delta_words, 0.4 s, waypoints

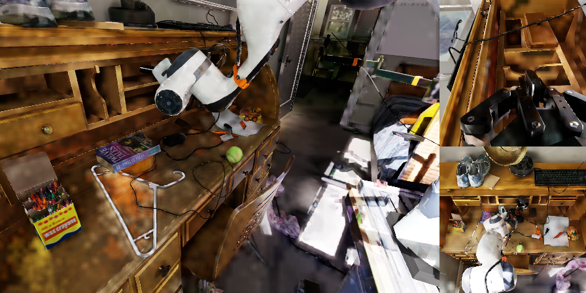R -118 173 863, -1 -2 100, -7 100 2, 18. Camera 445, 3 48 88, 100 -7 0

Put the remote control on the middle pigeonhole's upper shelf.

R left 35 down 13 away 22 tipnear 1 tipright 1 close 18
